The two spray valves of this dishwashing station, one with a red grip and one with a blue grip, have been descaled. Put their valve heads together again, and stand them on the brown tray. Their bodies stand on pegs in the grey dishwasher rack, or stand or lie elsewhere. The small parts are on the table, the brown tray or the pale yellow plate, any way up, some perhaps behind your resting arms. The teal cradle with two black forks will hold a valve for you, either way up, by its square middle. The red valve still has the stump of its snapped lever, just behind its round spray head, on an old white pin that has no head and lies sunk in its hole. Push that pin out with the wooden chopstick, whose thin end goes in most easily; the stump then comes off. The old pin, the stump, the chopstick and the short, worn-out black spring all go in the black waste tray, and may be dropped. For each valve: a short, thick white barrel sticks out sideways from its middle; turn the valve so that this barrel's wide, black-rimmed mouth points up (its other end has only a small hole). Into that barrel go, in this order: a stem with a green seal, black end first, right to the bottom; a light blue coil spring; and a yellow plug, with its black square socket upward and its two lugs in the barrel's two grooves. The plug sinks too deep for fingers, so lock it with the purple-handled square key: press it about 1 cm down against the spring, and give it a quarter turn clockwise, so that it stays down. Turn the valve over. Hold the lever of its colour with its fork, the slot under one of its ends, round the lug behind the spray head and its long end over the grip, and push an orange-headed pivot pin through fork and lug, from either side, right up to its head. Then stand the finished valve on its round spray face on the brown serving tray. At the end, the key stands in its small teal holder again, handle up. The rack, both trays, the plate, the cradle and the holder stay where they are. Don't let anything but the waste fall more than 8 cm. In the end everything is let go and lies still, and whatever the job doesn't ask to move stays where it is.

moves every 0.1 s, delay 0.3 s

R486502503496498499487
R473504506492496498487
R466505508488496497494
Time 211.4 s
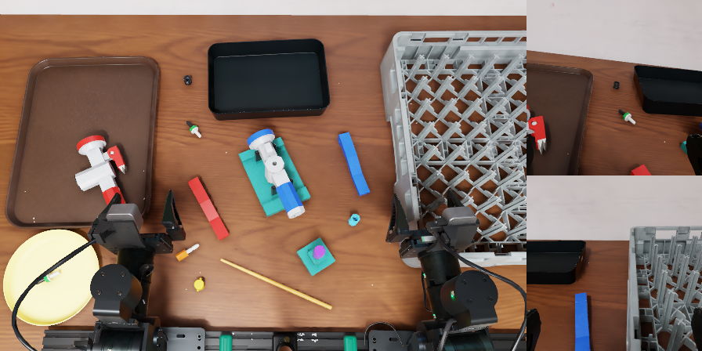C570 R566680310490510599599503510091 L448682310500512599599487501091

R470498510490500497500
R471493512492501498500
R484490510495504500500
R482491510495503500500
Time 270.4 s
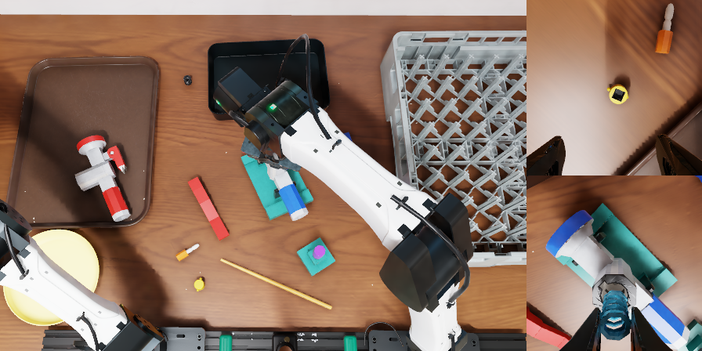C570 R506688331507597523594502465017 L348702338480596521570499572054

L500525504497502500500
L502526504497502499500
L505529502495502498500
L506532502495502497500
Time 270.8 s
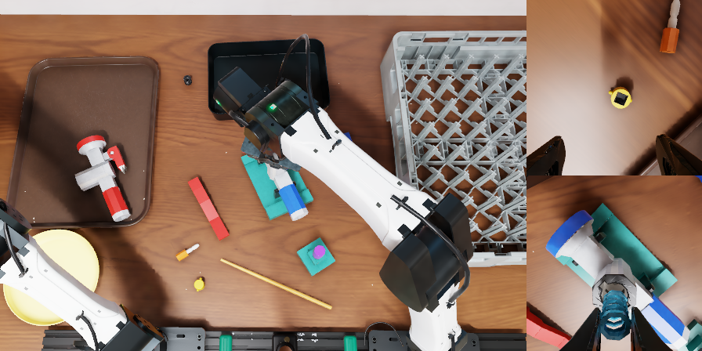C570 R506688331507597523594502465017 L347703339479595522571499571054

L505533501495502497500
L504529501495501498500
L505526500496501498500
L505524500496501498500
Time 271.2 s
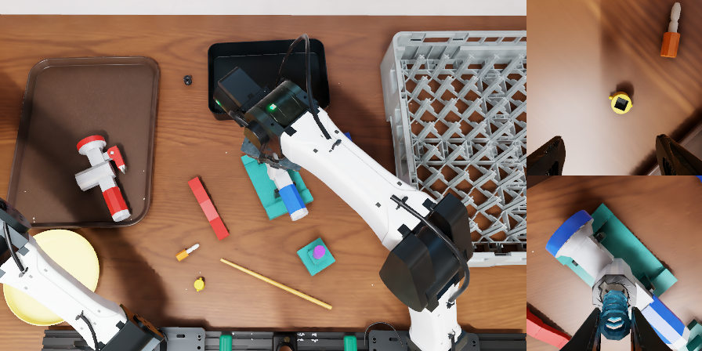C570 R506688331507597523594502465017 L347705339479595522571500571054

L505525500496501498500
L506525499495501498500
L506523499495501498500
L505517499497501498500
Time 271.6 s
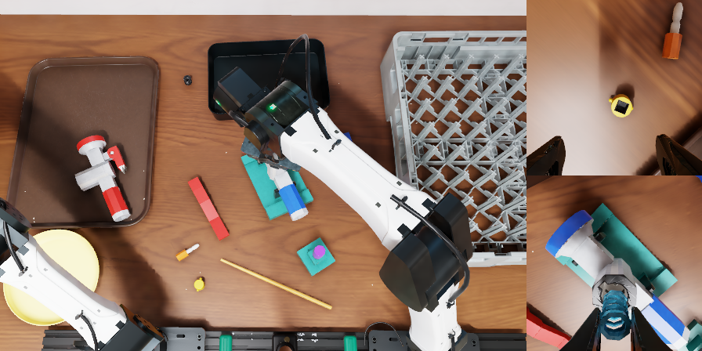C570 R506688331507597523594502465017 L346706339479595522571500571054

L502507500
hold
L498498500
L499498500
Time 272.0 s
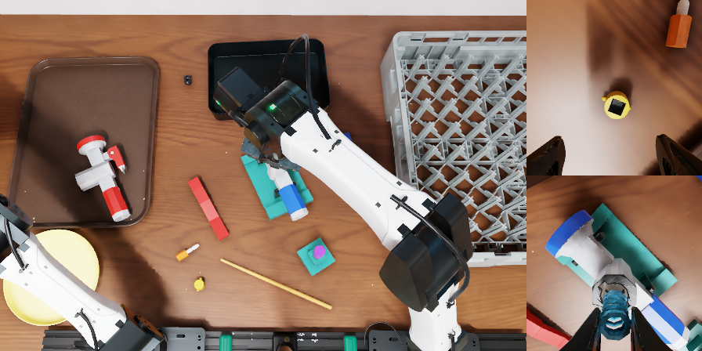C570 R506688331507597523594502465017 L348712339482597518571500570054

L499498500
L499498500
L499498500
hold
hold
L499498500
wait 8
R500501500
R500502500
R500504499
R500507499
R501510498
R503513496
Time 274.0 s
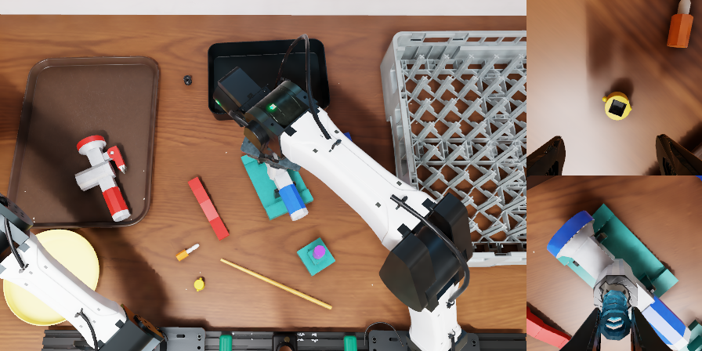C570 R506688332506597524594503465017 L348712339482597518572500570054

R504513495498500497500
R505511494498500497500
R504509495
R505508495498501498500
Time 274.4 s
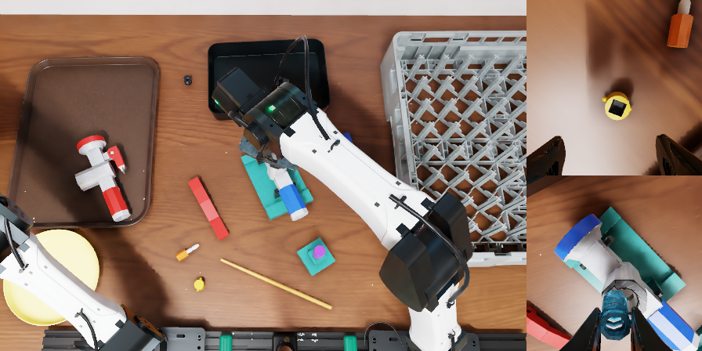C570 R505689333505597525594504465017 L348712339482597518572500570054

R505507496
R505507496
R504505497
R502502498
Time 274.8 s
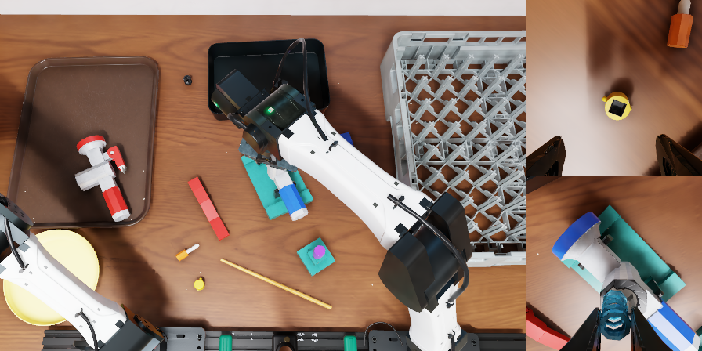C570 R505690332505597525594504465017 L348712339482597518572500570054

hold
hold
hold
hold
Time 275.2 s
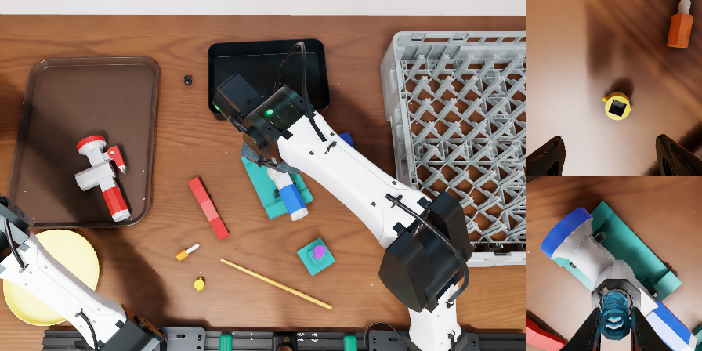C570 R506691331507597524594502465017 L348712339482597518572500570054

R500500500
R500502500
R500504500
R500506500
R500506500
